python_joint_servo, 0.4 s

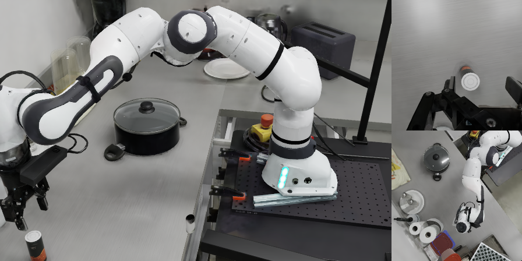R joints 2 59 43 -69 -31 110 53, 622 379 160, -16 7 -98, 18 98 4, 75. Camera 91 1143 947, 14 -84 -53, -99 -16 0
arm.servo_j([0.033, 1.037, 0.745, -1.209, -0.533, 1.919, 0.919])
arm.gripper.move(0.075)

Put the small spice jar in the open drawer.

arm.servo_j([0.076, 1.083, 0.709, -1.134, -0.564, 1.888, 0.926])
